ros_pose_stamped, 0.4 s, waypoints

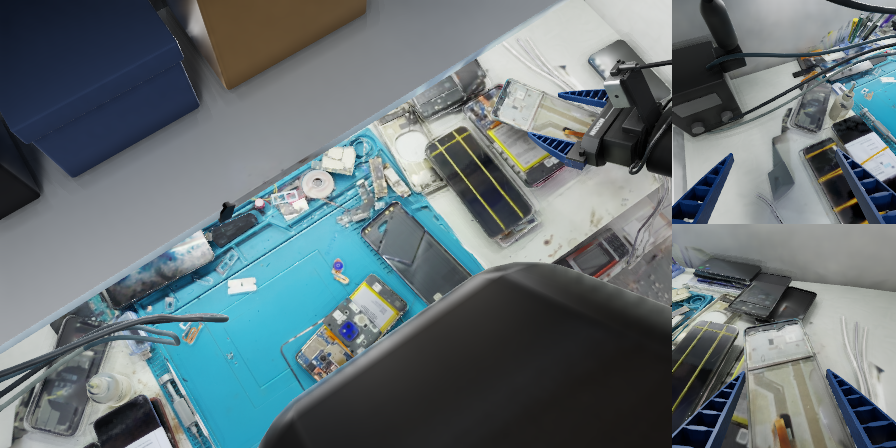R 307 -500 54, 81 25 -53, 30 -95 0, 80. L 249 409 155, 76 -33 -56, -40 -91 -1, 101. Camera 138 0 793, 27 -18 -95, -56 -83 0
right_pose: {position: {x: 0.3065, y: -0.4996, z: 0.0537}, orientation: {x: -0.865, y: -0.135, z: -0.478, w: 0.072}}
right_gripper: {position: 0.0803}
left_pose: {position: {x: 0.2490, y: 0.4093, z: 0.1554}, orientation: {x: 0.865, y: -0.185, z: 0.458, w: 0.092}}
left_gripper: {position: 0.1010}

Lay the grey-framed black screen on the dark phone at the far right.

right_pose: {position: {x: 0.3061, y: -0.6078, z: 0.0537}, orientation: {x: -0.873, y: 0.035, z: -0.487, w: -0.021}}
right_gripper: {position: 0.0661}
